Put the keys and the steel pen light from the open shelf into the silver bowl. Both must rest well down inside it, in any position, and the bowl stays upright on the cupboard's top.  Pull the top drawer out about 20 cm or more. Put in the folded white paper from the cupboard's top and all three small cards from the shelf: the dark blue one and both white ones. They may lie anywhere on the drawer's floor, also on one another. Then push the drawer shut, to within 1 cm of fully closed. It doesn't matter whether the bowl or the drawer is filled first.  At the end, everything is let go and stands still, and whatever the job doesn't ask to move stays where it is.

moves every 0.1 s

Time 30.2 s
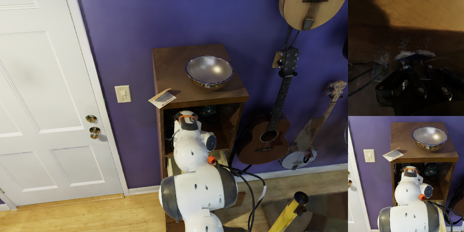C546 R498759479449555567420499440026e519663340

R500515512501504499500
R500517507499503498500
R500521502498502497500
R500527500497502496500
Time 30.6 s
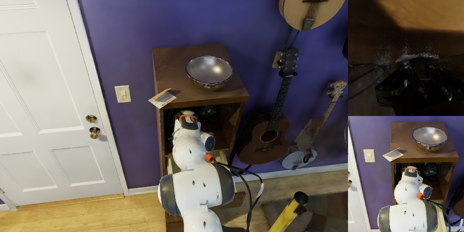C546 R498760482450553569419499441026e518665342

R500527498496502496500
R501527497496502497500
R501527496495502497500
R501527496495502496500
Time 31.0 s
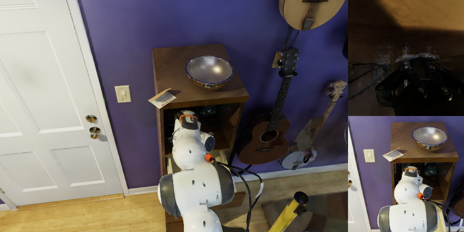C546 R497760482450552569419500442026e518665343

R501527493495502496500
R502527490494502495500
R502527486493502495500
R503527483493502494500
R503527480492502494500
R504527477491501494500
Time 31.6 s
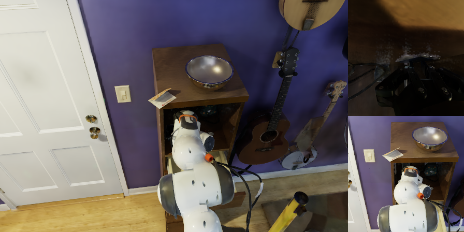C546 R497760482451553569419500442026e518665343

R504527474491501494500
R505527471490501494500
R505527468490502493500
R506528466489502493500
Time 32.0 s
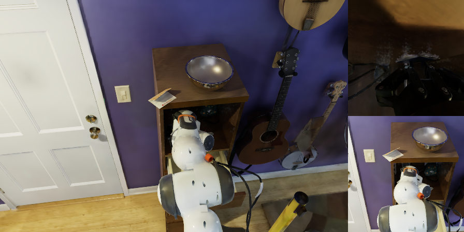C546 R498760482452555568419501442026e518665342

R506528463489502493500
R506528461489501493500
R506528460489501494500
R505528460489501494500
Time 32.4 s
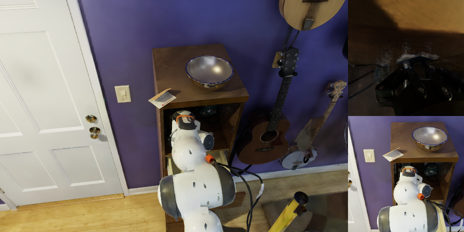C546 R498761480453557567419501442026e518664341

R505527459489501494500
R504528459489501493500
R504528459489501493500
R504528459489501493500
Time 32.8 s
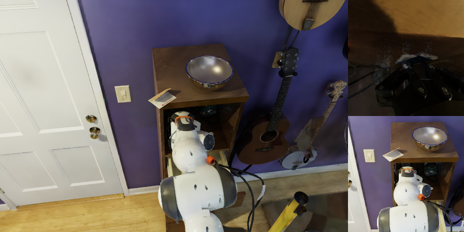C546 R499761477454560565419501442026e519662339

R504527459489501494500
R504527459489501494500
R504527459490501494500
R504527459490501494500
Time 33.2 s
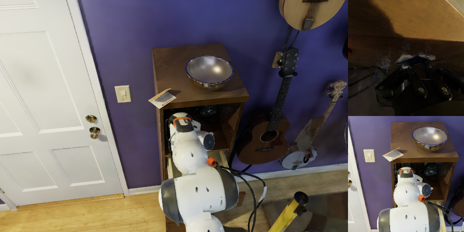C546 R500761474455562564419501442026e519661337

R504527459490501494500
R504527459490501494500
R504527459490501494500
R504527459490501494500
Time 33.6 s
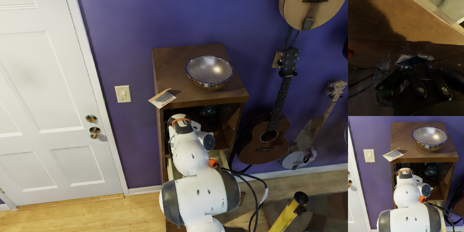C546 R500761471456565562419501442026e519660334

R503527462490501494500
R503527462490501494500
R503527461490501494500
R503527463491501494500
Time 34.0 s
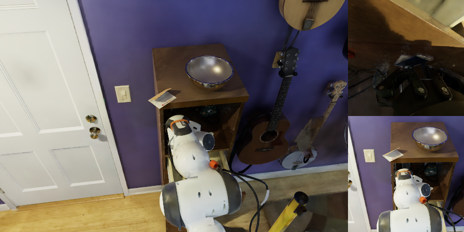C546 R500761468457567561419500442026e520659333

R503527462491501494500
R504527462491501494500
R503527464491501495500
R503527466492501495500
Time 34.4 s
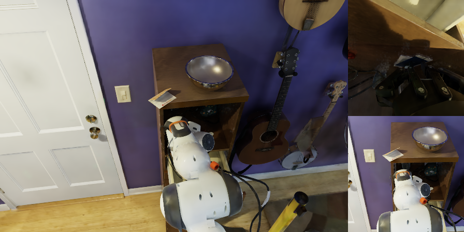C546 R501761466458568560419500442026e520658331

R503527468492501496500
R503527469493501496500
R503527470493501496500
R503527470493501496500
R503527471493501496500
R503527471493501496500
R502521474493501496500
R502515478493501496500
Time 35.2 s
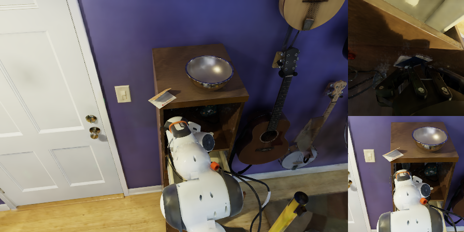C546 R501761466458569559419500442026e520658331

R501507483493501496500
R501499488493501496500
R500491494495502497500
R499483501497502498500
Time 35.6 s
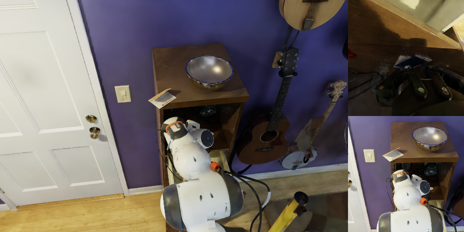C546 R501761466459572556419500442025e520658331

R499483508501502501500
R498484515505503503500
R498488520508503506500
R498493523510502506500
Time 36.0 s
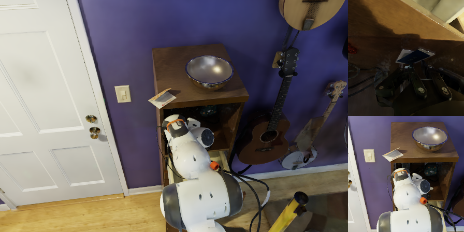C546 R501758469458568560417499444025e520659332

R499496525510502506500
R498497526510502506500
R497500524509501506500
R496504522508501505500
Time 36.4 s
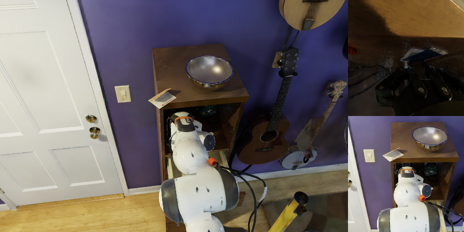C546 R501760476456560567416499445025e519661337

R497510515505500502500
R497515509502500500500
R497520503
R497527500497500498500
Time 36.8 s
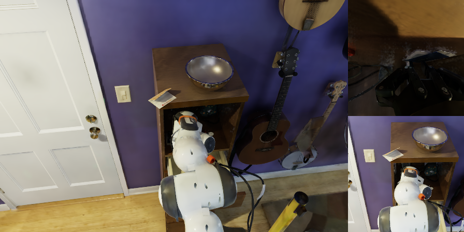C546 R501761479455556569416500445025e519663340

R497527498496500498500
R497527497496500498500
R498527492495500498500
R498527488495500497500
R499527485494500497500
R499527481494500497500
R500527478493500496500
R500527475493500496500
R500527471492500496500
R501527468492500495500
R501527464492500495500
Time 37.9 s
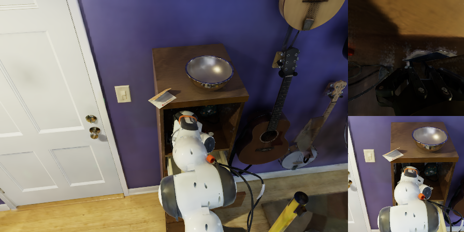C546 R501761480455556570416500446025e519664341

R501527461491500495500
R502527459491500495500
R502527458490500494500
R502527457490500494500
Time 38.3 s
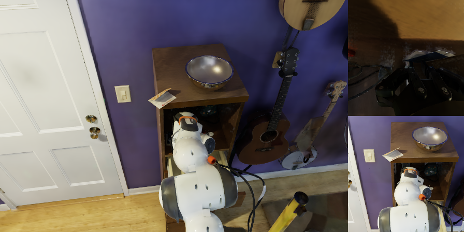C546 R501761477455557569416500446025e519662339

R502527457490500494500
R502527457490500494500
R502527457490500494500
R502527457490500495500
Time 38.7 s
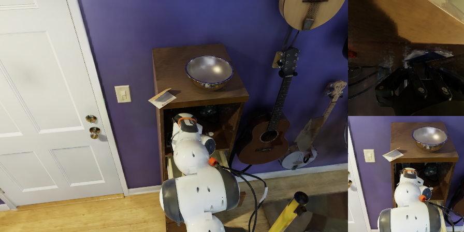C546 R501761474456558568416501445025e520661337

R502527457490500495500
R502527457490500495500
R502527457490500494500
R502527457490501494500
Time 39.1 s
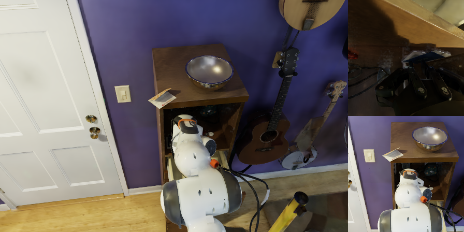C546 R502761471456560567417500445025e520660334

R502527457490501494500
R502527457490501494500
R502527456490500494500
R502527456490500494500
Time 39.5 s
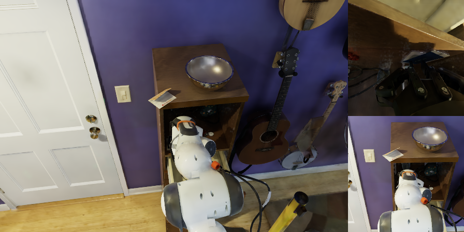C546 R502761467457562566416500445025e521659332

R502527456490500494500
R503527457490500494500
R503527457491501495500
R503527457491501495500
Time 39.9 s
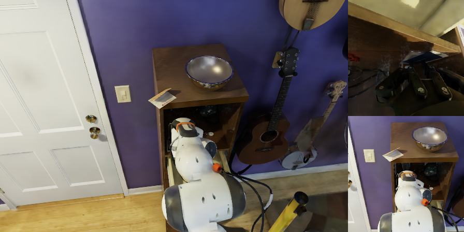C546 R502761464457563565417500445025e522657329

R502527456491501494500
R502527456490501494500
R502527456490500494500
R502527456490500494500
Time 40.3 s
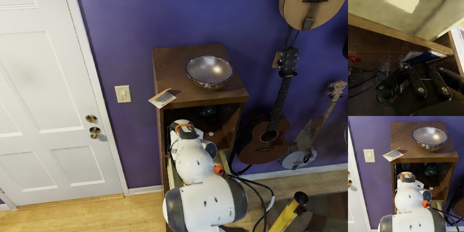C546 R503761460458565564416500445025e522656326

R503527457491500494500
R503527457491501494500
R503527457491501494500
R502527460491500495500
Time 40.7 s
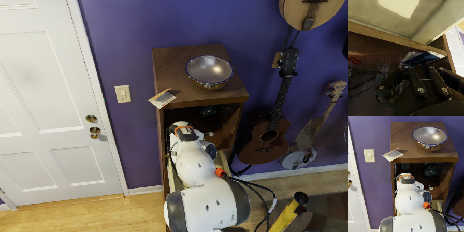C546 R503761457459566563416500445025e523655324

R502527460491500495500
R503527460491500495500
R502526462491500495500
R502526461491501495500
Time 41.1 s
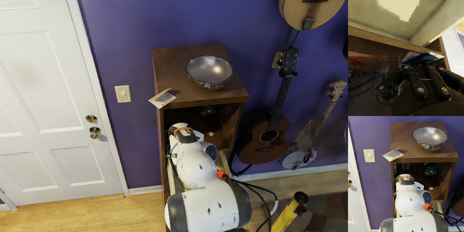C546 R503761455459567562417500445025e523655322

R503526461491501495500
R502527462492501495500
R502526465492501495500
R502526467492501495500
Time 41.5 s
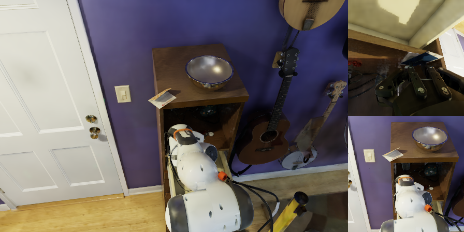C546 R503761453460568561417500445025e524654321

R502526469493501495500
R502526470493501495500
R502526470493501495500
R502526470493500496500
R502526470493500496500
R502526470493500496500
R502526467493500496500
R502526464493500496500
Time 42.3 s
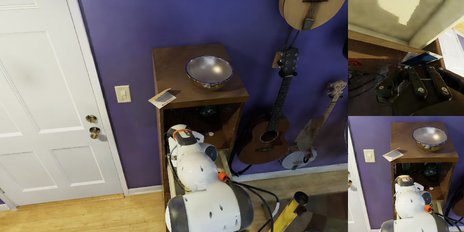C546 R503761452460568561416500445025e524654320

R503526462493500496500
R503526460493500496500
R502521467493500496500
R502516474493500495500
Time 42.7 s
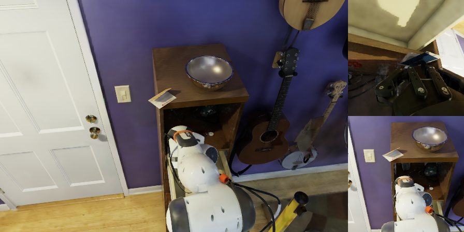C546 R504761450460569560417500445025e524654319

R501510482493501495500
R500504488494501496500
R500497492494502497500
R500491496495502499500
